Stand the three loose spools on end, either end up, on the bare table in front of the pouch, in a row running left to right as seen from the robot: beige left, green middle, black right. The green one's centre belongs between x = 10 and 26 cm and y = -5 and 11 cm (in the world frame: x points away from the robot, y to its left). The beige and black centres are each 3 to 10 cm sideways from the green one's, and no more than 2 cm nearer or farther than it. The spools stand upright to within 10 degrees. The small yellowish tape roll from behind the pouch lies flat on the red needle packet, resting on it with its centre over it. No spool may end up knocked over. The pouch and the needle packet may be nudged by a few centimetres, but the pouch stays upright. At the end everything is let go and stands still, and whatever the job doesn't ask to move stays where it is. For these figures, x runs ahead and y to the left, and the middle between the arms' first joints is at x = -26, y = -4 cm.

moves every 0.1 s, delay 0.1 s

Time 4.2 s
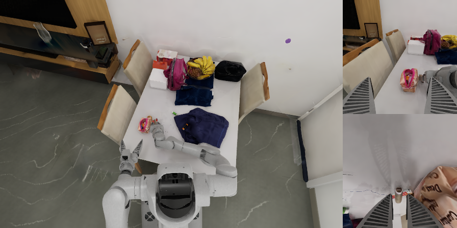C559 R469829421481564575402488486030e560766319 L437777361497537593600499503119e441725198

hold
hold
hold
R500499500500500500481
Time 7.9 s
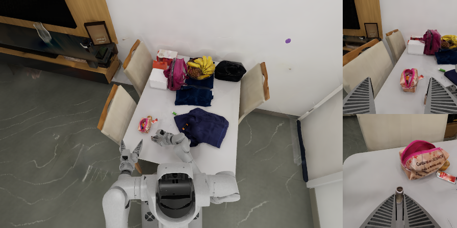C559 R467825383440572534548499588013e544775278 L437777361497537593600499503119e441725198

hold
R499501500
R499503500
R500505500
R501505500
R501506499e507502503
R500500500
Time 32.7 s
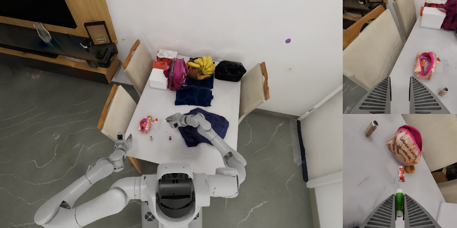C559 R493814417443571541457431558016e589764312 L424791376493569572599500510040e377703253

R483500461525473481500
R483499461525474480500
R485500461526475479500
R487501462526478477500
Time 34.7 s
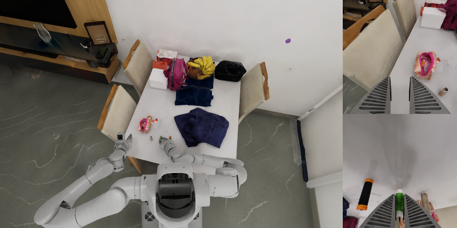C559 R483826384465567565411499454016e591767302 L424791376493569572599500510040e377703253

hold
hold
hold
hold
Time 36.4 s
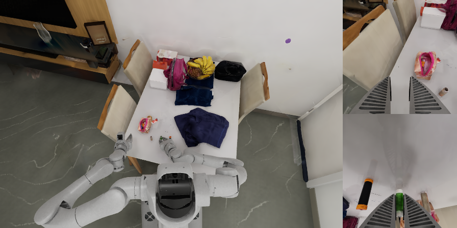C559 R483826384465567565412499453016e591767302 L424791376493569572599500510040e377703253

R500501500
R500503500501500499500
R501505500
R501505500
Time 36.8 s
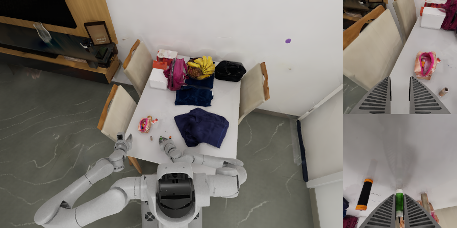C559 R483827385465567566412500453016e591767302 L424791376493569572599500510040e377703253

R500505499
R500506499e496505491
R500506499e496505490
R501507498
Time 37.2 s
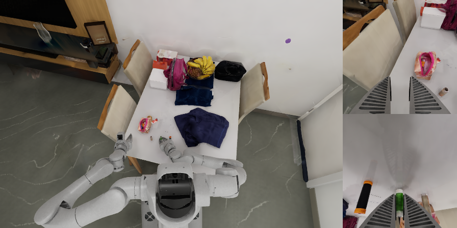C559 R483828385465567566412501453016e590768300 L424791376493569572599500510040e377703253

R501505499
R500500500500500500500
hold
hold
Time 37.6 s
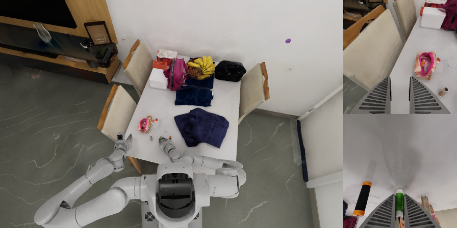C559 R483829385465566566412501453016e590769299 L424790376493569572599500510040e377703253

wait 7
R500501500500500500525 L502500509501498497517
R500501500500500500525 L505499519501497494517
R502491496500500500515 L509498536501495490509
R504481492 L513497548502493487500
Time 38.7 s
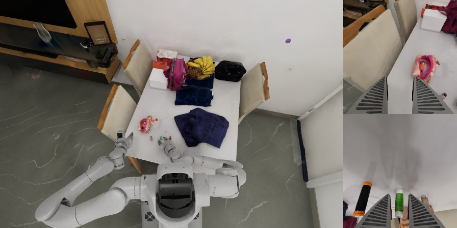C559 R483828384465567566412501453038e590769299 L425791380494569572599494514055e377703259

R507464487502501502500 L515494556502493487500
R509452483503501504500e512498484 L516494557502494488500
R521456475507502511500e538487456 L515494553501496491500e506501548
R532468466510503517500 L512483558503496492500
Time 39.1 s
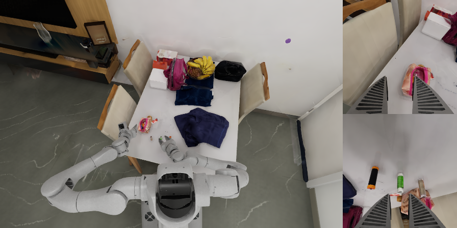C559 R486812380463561570411498454039e596766294 L431796396500571571595477523056e377702278

R548481469507509518500 L514479564502496492500e502550530
R557489475504513518500 L517479570501496491500e506565534
R561490483504515517500 L531484574498499491500e515570548
R562490487503516516500 L543486576497502492500e523561563
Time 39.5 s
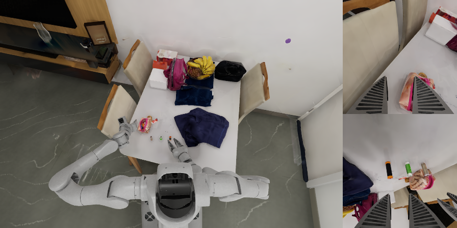C559 R505802371460543581409478466039e617751272 L429797408500572569592473529056e378711286

R561489490503517515500e515469469 L551491572493507498500e531543579
R561488492504517515500e509476472 L550495564491511504500e534508589
R557492488503516515500 L545501553488516509500e537480591
R555490492504516514500 L535505547487518513500e544468587
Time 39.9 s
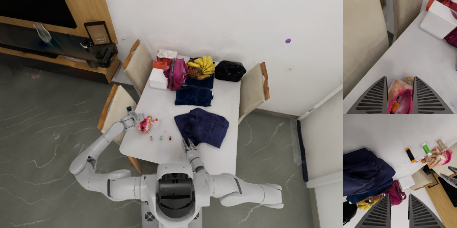C559 R531797370473531591410458487039e624739261 L442804425505581558594476525056e387724309

R546489496504513512500 L526508541487519514500e550469577
R538490497504511510500 L523508536488518511500e554471564
R528492498503508507500e499496489 L519515523490515507500
R520493499502505505500 L513518516492512506500
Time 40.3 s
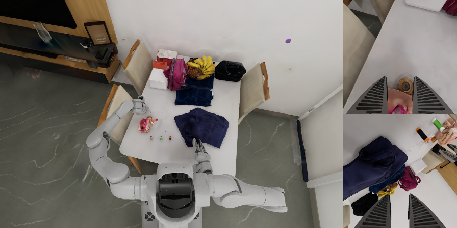C559 R549793369485523596417445501039e625735257 L451813438503592539600495504056e404715337

R509499496500502503500 L508517508494508504500
R503498499 L506512504495505502500
Re498501495 L503506502498503501500
R500498501e497502495 L502501501
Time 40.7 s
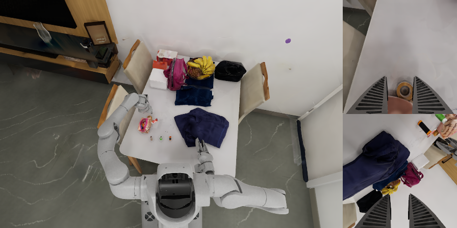C559 R553792369488522597419442503039e626734255 L453820441502595531600500493056e416710346

R498502497
hold
hold
hold
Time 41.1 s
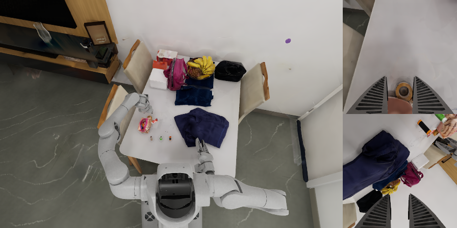C559 R553792369488522597419442503039e625734254 L454820441502595531600500493056e417710347

hold
hold
hold
hold
hold
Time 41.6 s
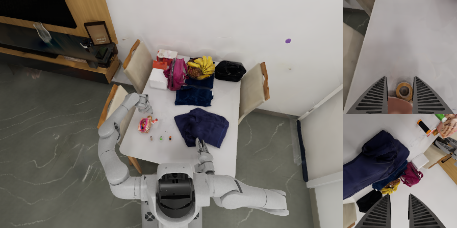C559 R553792369488522597419442503039e625734254 L454820441502595531600500493056e417710347

hold
L503507499500502500500
L506514498500505500500
L507521492499506499500
L506523487499505499500
L502518487
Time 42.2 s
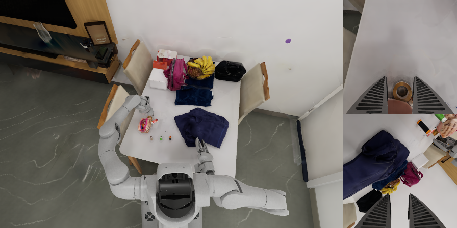C559 R553792369487522597419442503039e625734254 L456825440505595531599500486056e417711347

L499512489
L498506494
L499502497
hold
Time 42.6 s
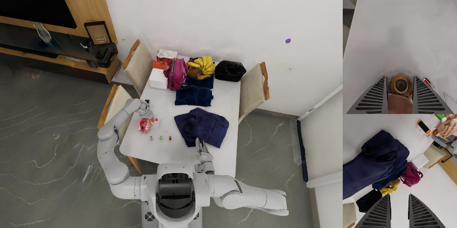C559 R553792369487522597419442503039e625734254 L456830436505595530599500484056e415714345

hold
hold
hold
hold
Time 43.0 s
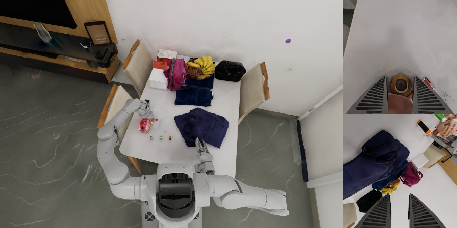C559 R553792369487522597419442503039e625734254 L456830436505595530599500484056e415714345

L501500500500500500484
L500500500500500500484
L500500500500500500494
hold
